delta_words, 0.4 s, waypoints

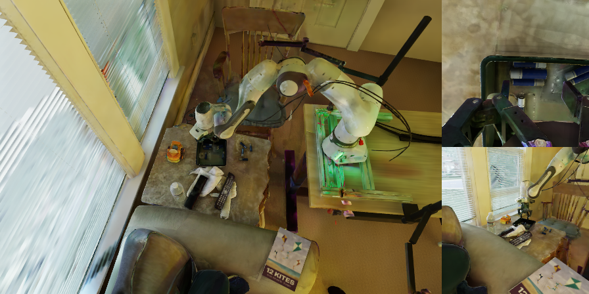R -77 1431 776, 2 100 -1, 100 -2 0, 62. Camera 1494, 0 89 46, 100 0 0

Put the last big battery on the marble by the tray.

R left 3 down 26 away 2 tipaway 1 tipleft 1 close 1
